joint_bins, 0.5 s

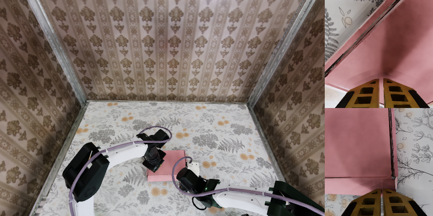R joints 56 81 29 -7 20 50, 216 -94 31, 56 20 -81, 5 -98 -21, 0. L joints -42 109 73 -44 6 -95, 273 37 42, 5 -20 -98, 79 -59 16, 0. Camera -81 7 856, 67 2 -74, 3 -100 0

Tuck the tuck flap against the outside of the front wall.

159 158 146 140 159 152 0 128 128 127 129 128 128 0
